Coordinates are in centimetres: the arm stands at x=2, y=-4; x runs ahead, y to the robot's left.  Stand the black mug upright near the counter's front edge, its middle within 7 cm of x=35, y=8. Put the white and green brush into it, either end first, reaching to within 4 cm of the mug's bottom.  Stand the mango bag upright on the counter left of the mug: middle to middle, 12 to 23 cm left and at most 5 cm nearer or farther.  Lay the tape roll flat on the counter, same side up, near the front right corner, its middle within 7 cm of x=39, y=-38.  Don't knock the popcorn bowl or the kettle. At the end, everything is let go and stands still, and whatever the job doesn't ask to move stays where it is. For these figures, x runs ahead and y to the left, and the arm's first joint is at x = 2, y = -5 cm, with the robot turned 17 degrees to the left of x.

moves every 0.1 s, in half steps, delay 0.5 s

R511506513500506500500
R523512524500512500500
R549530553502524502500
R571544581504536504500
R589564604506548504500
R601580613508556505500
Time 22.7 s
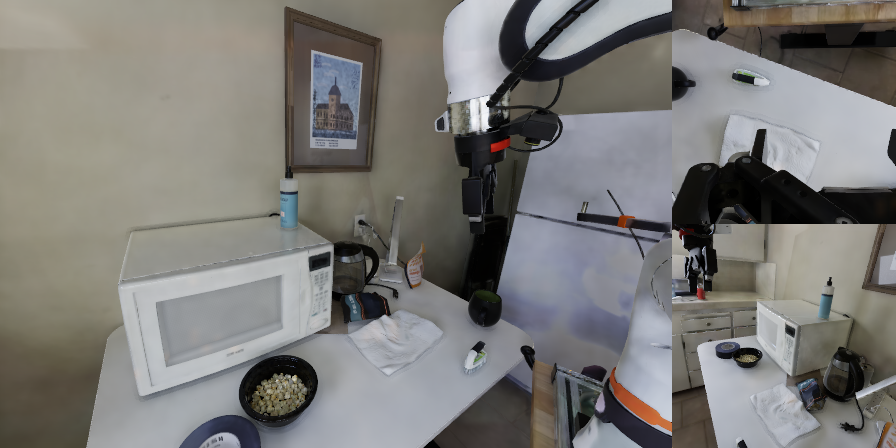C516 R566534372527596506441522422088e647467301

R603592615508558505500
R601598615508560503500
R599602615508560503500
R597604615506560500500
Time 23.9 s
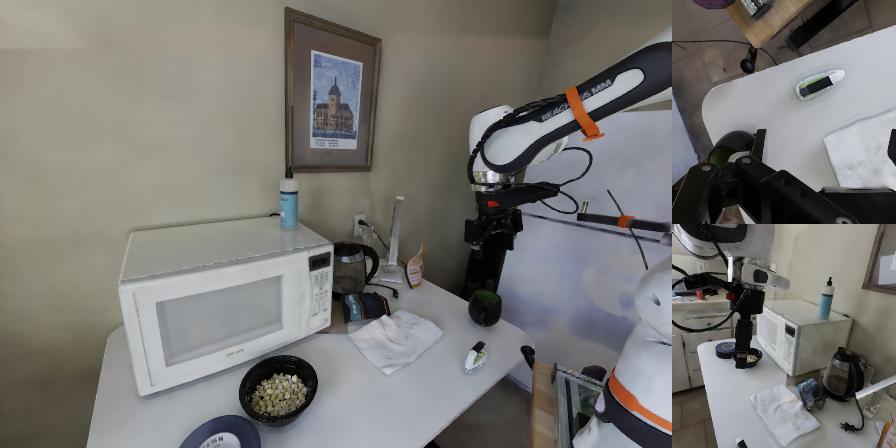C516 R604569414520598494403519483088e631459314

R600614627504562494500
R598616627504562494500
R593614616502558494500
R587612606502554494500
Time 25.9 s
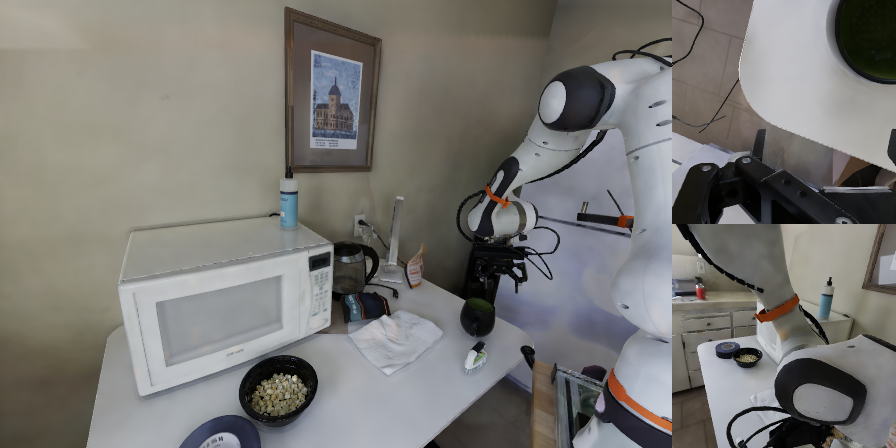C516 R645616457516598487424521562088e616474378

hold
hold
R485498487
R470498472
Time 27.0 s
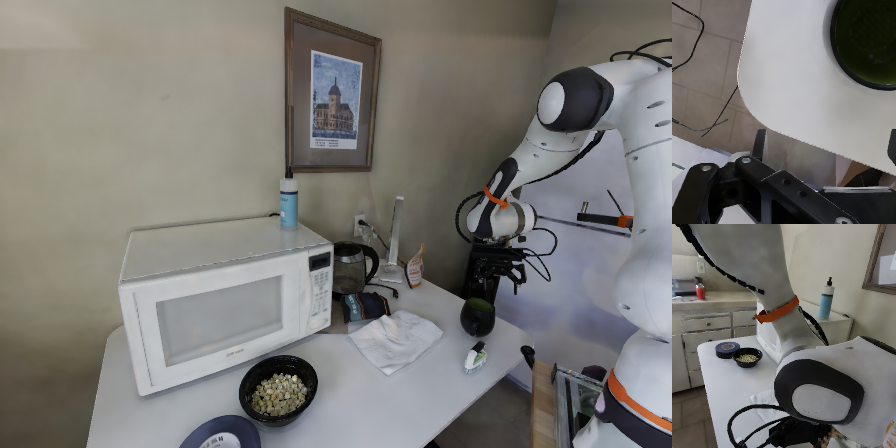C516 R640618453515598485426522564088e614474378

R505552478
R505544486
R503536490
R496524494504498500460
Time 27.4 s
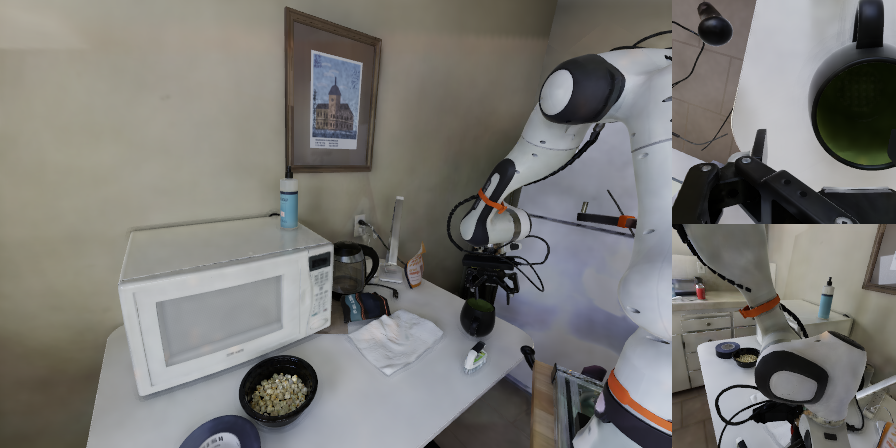C516 R631623444515598484426522563088e612472376

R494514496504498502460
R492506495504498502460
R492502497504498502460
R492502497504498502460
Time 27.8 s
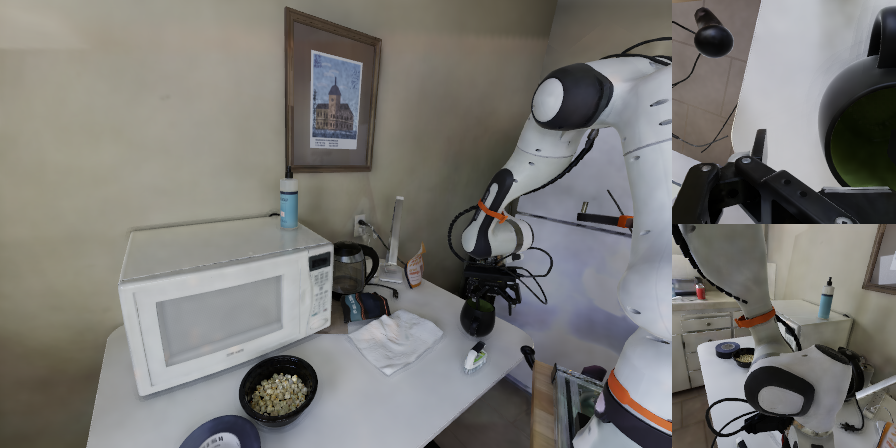C516 R633629441516597484426523563088e611474378

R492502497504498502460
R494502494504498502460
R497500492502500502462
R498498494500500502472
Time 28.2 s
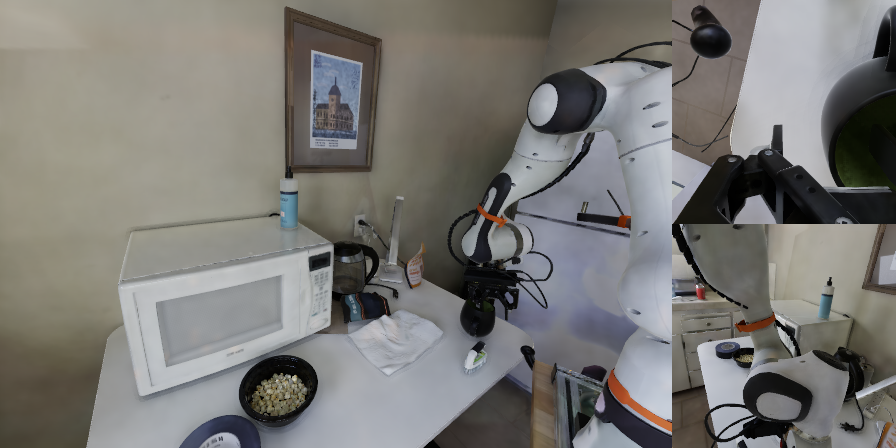C516 R633631441517597485426523563057e610475380

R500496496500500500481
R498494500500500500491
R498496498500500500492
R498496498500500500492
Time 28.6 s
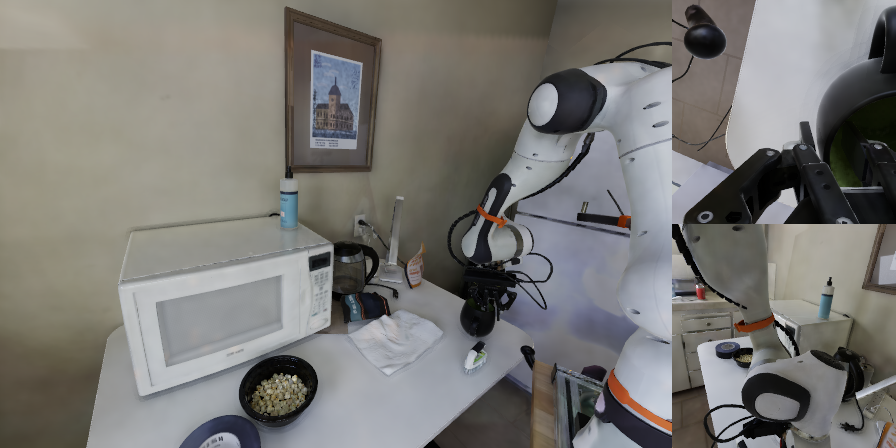C516 R632631441516598486425521563019e611475380

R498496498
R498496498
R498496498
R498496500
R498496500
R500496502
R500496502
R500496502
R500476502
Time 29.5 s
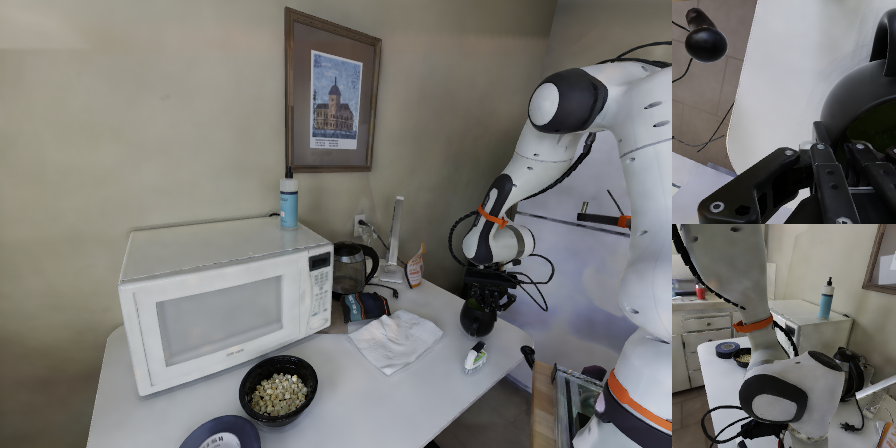C516 R632632441516598486425521563009e611475379

R498458502
R485418491500492500492
R471386478498486500492
R437374448498480498492
R409374422500476498492
R382400396500474500492
R367422381500474500492
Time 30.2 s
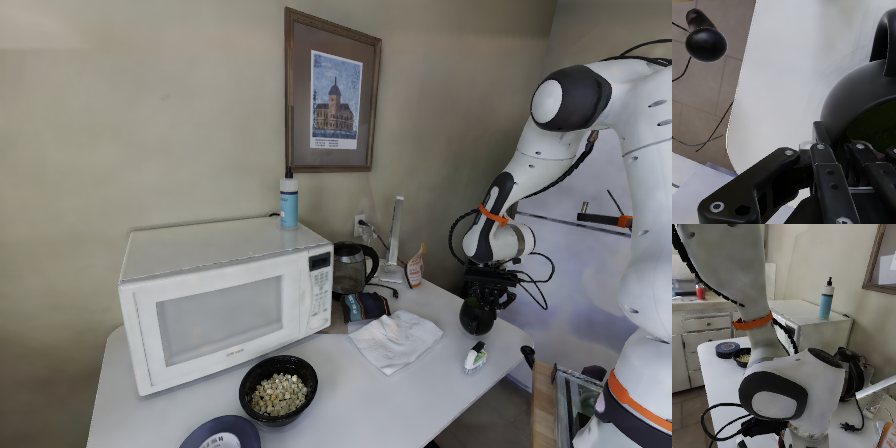C516 R631628441515598487424520562009e612472375

R364448373500472500492
R364464375500472500492
R366478375500472498492
R370486379500474498492
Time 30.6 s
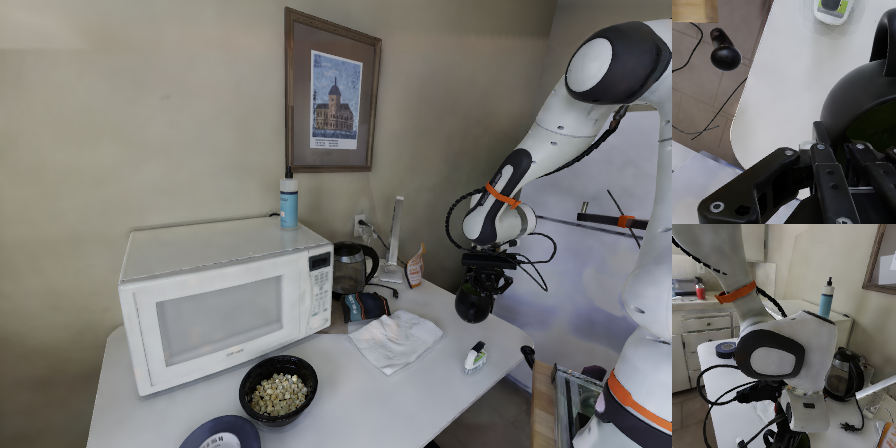C516 R619612434517598489418521553009e614464360

R372496379500474498492
R371504381500474498492
R371520381500474498492
R369532381500476500492
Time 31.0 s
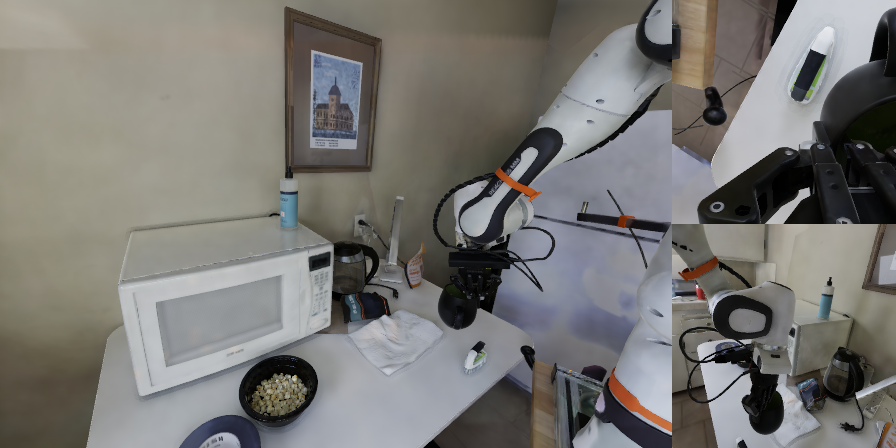C516 R596606415518598491411520541009e616459344

R380552396500478502492
R394572409498478502492
R422588437498482502492
R443598458496486500492
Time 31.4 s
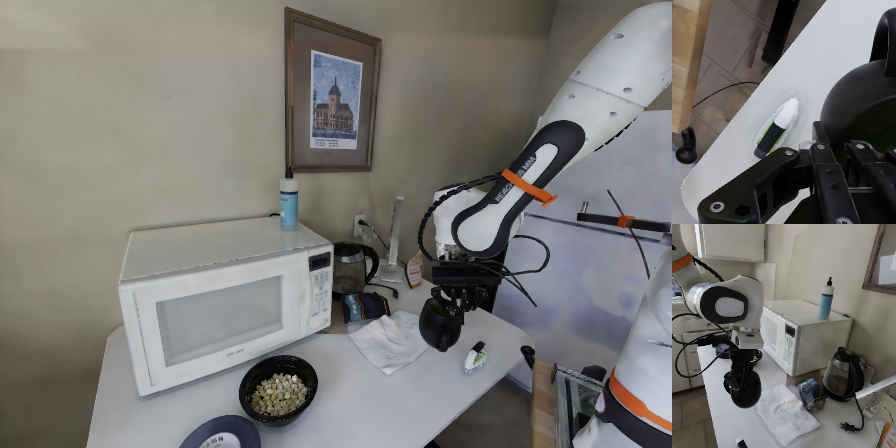C516 R577607396520598494406521527009e614457338

R463592482496490500492
R472582496498494500492
R476566506
R477554513
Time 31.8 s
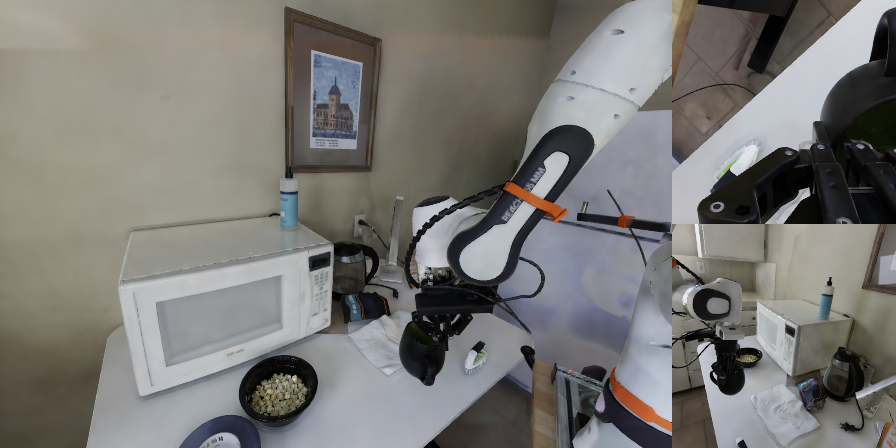C516 R561614380520598498403520515009e608458339

R481542517
R483536517
R483530517
R483526515
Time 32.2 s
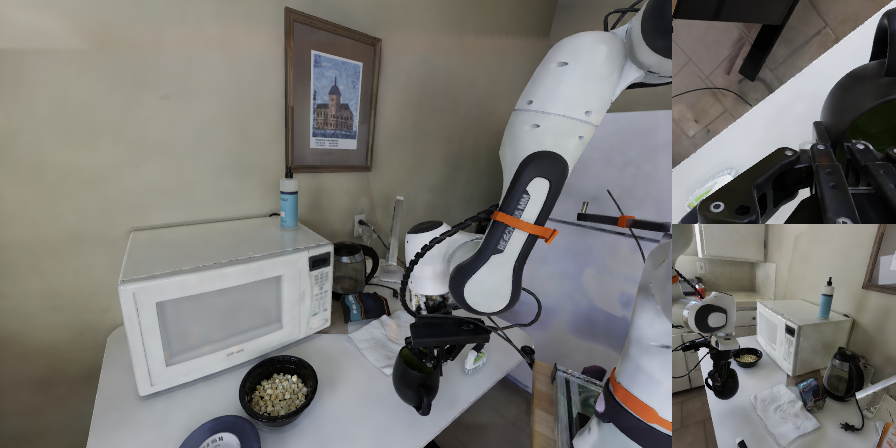C516 R559624376520598497403520510009e599462346

R483524513
R485522513
R485520513
R485518513
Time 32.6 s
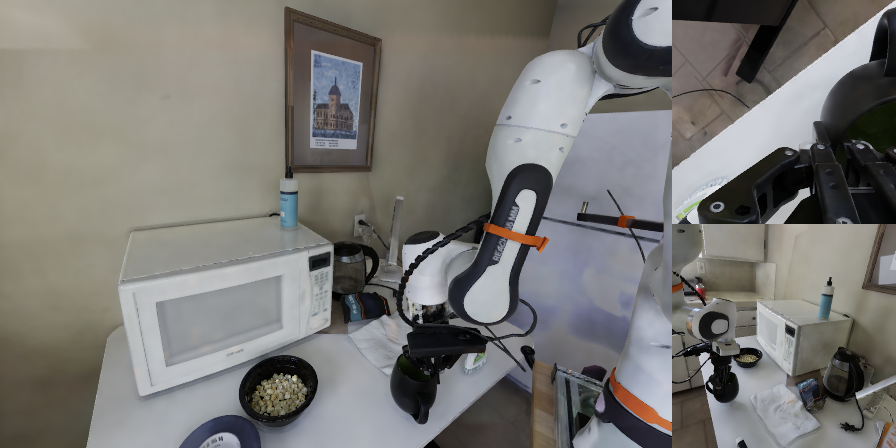C516 R559628376520598497403520510009e594464350

R485514513
R485514511
R485512511
R487512511
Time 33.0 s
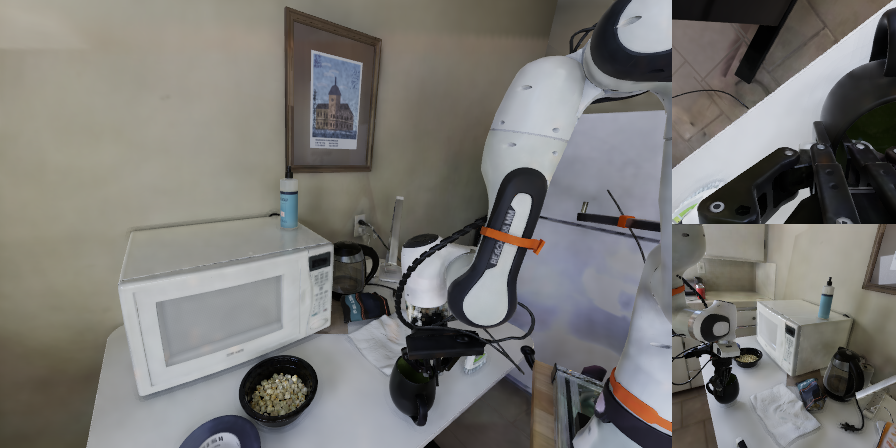C516 R558630376520598497403520510009e593465352

R489512511
R491510507
R496506504
hold
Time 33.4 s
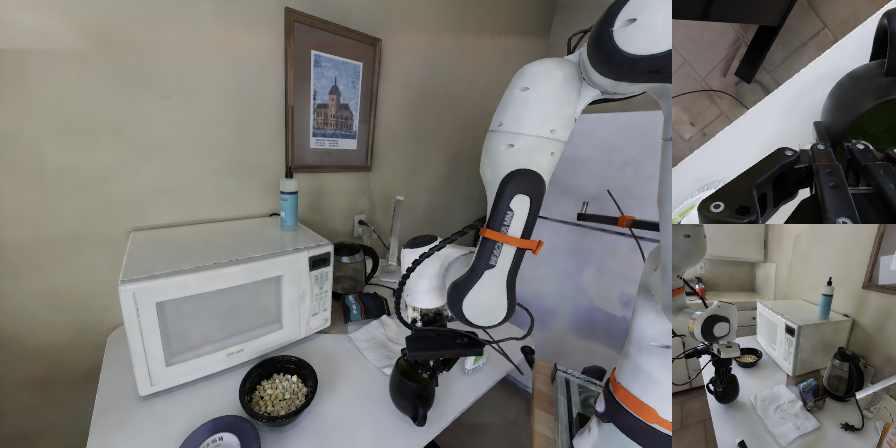C516 R558630377520598497403520510009e592465352

hold
hold
hold
R502500498500500498540
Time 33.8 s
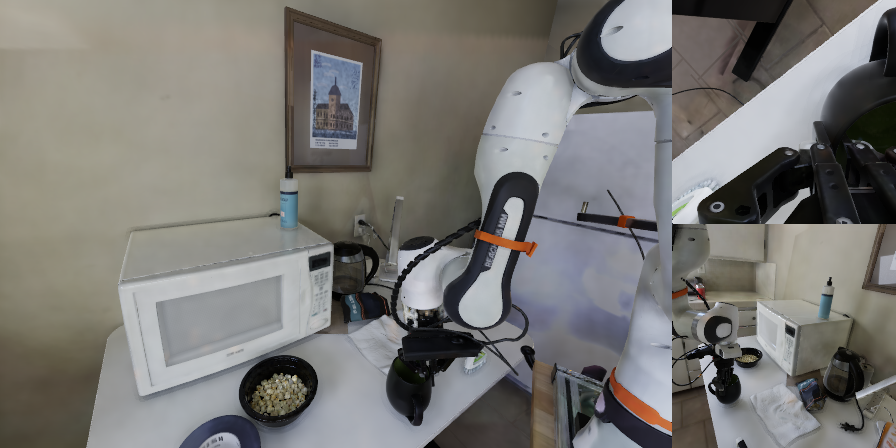C516 R556632378520598498403520510009e591466353

R502500498500500498540
R502500498498500498540
R502500498498500498540
R500482500498500498540
R496464500498500498540
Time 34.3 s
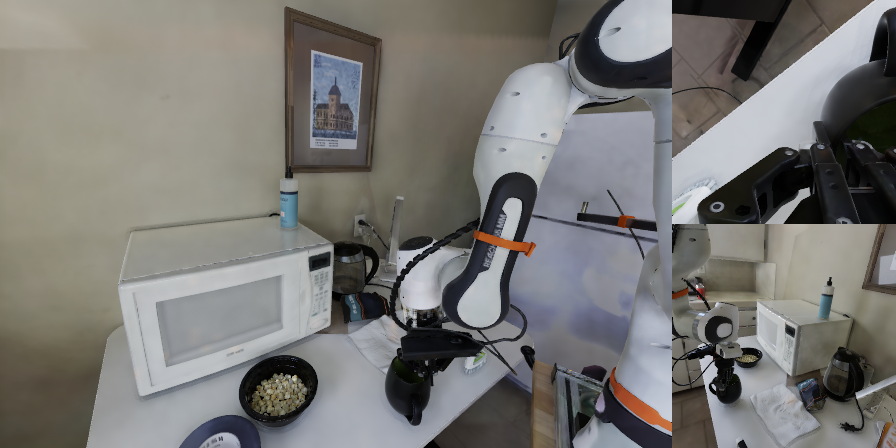C516 R556632378520598498403520510010e590466353

R488422501498502500540
R482384499498500500533
R497362514500510504524
R518354527501522508515
